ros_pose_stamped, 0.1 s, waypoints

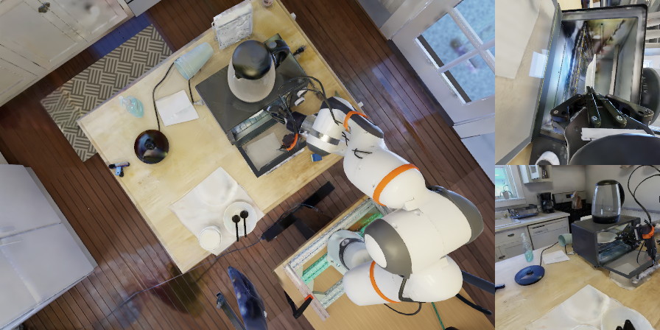R 653 -80 118, 87 32 -38, 35 13 93, 3. Camera 493 142 1126, 3 -3 -100, -62 -78 1
pose: {position: {x: 0.6530, y: -0.0799, z: 0.1176}, orientation: {x: 0.471, y: 0.682, z: 0.458, w: 0.320}}
gripper: {position: 0.0026}

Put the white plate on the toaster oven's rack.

pose: {position: {x: 0.6520, y: -0.0801, z: 0.1161}, orientation: {x: 0.471, y: 0.679, z: 0.462, w: 0.322}}
gripper: {position: 0.0203}
